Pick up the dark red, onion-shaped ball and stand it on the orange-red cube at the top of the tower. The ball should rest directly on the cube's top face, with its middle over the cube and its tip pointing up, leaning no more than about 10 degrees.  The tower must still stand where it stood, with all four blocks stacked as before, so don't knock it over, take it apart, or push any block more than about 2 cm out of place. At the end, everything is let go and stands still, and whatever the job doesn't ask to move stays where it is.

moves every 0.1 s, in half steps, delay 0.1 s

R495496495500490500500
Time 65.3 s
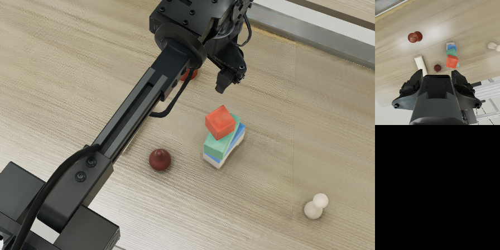C568 R504658330495600501428495569050

R488492489500480500500
R478492480500464500500
R468494471500452498500
R461506466501442496500
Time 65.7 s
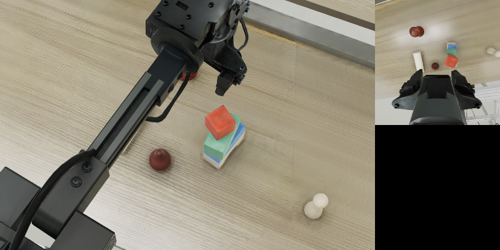C568 R503658327494600500417495555050

R457516465502434499500
R461526466502432499500
R465534468501432496500
R468540471501432496500
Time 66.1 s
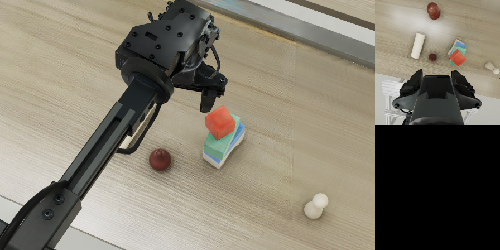C568 R496663321496600499401497511050

R469542476500430498500
R472546479500432498500
R476548480500432498500
R480550483500432498500
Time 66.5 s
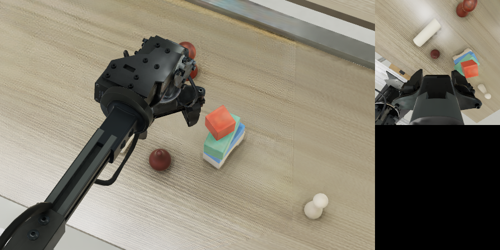C568 R492672316499600498408499462050

R482550483500432498500
R483550485499440498500
R484554488499448498500
R487550493498470500500
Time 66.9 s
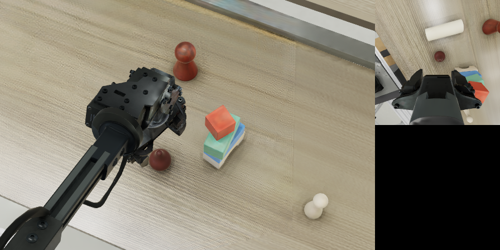C568 R489682314502600501434502425050

R489546493498490501500
R493540496495496503500
R493536494495496503500
R495526497
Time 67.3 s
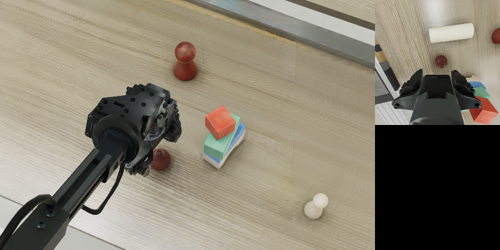C568 R489690314503600502440503420050

R495520497
R497512497
R495508495
R495504495
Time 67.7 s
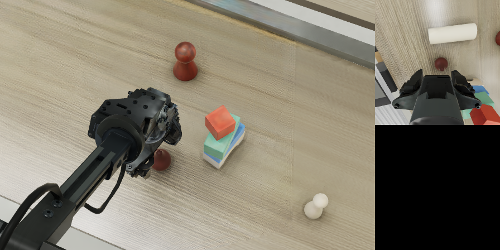C568 R489693314503600501441503419050

R495504497
R497502497
R497502497
R497502497
R499502498
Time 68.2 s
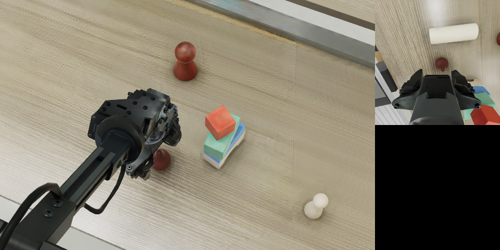C568 R488693314502600501441502419050

hold
hold
hold
R501510504
R504520509
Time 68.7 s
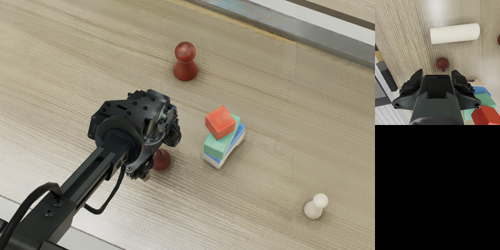C568 R488694314502600500442502419050

R505532512
R503540511
R502540509
R501534504
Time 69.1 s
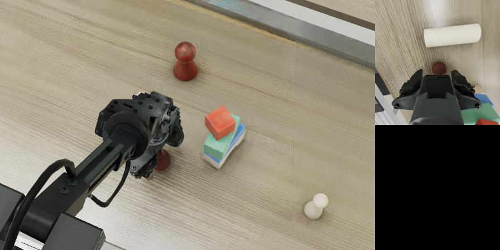C568 R489700316503600501442502419050

R500524502
R498518500
R498510500
R500504500
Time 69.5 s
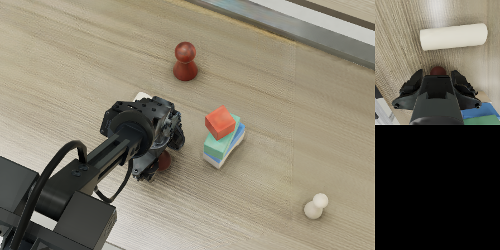C568 R489705316502600500442501419050

hold
hold
hold
R501500502500500498460
R500500502500500498460
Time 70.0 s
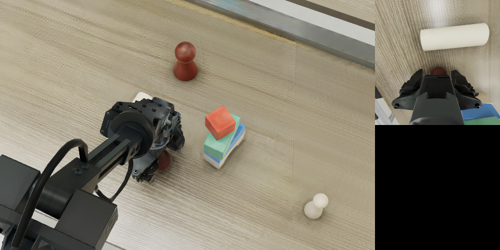C568 R489705316502600500442501418043

R498500501500502500463
R498500501500502500469
R500500500500500500469
R500500500500500500469
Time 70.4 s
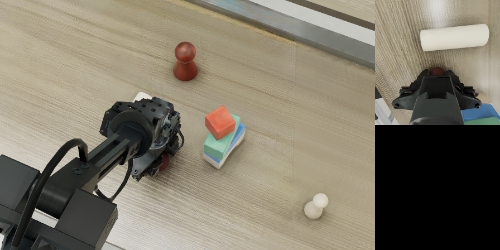C568 R489705316502600500442501418031

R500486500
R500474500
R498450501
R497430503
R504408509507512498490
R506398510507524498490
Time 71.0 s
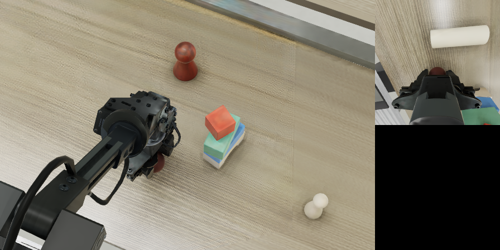C568 R488697314500600495442496419031

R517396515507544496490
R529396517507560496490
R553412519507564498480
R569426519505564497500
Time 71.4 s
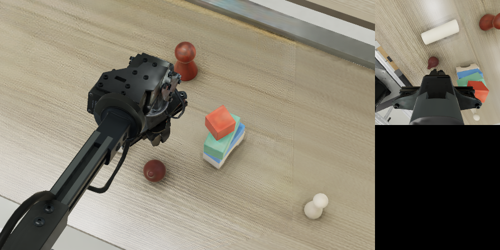C568 R490679317501600497419498441000

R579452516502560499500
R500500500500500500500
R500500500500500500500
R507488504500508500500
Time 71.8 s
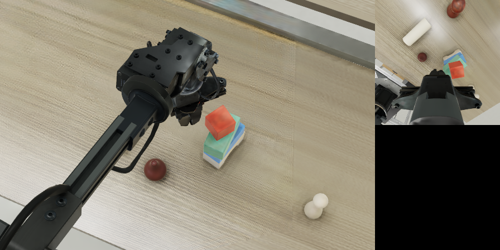C568 R498672319501600498407500462000

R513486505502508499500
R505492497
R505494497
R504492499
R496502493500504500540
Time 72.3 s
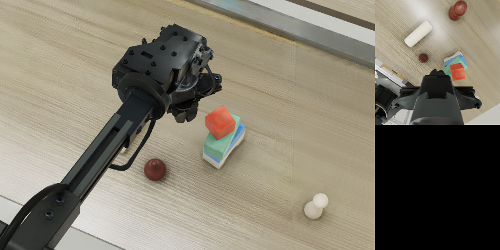C568 R498671320502600499407501462000

R486512488502504499540
R477524486502504499540
R468530480500504500520
R468532480500502500507
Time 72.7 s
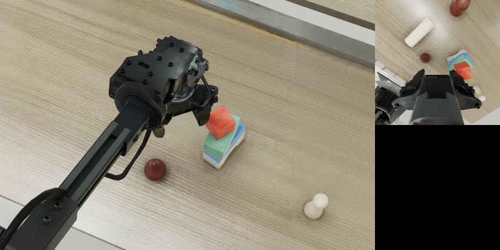C568 R496675318501600498406500467046

R468532482
R471538483502500500500
R475540485502502499500
R481544487
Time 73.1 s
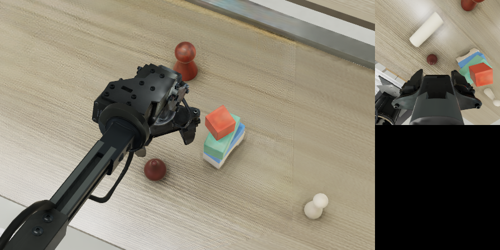C568 R491683314501600499405501469049

R486544490500500500500
R492548492500504500500
R494550492
R494554490496502501500
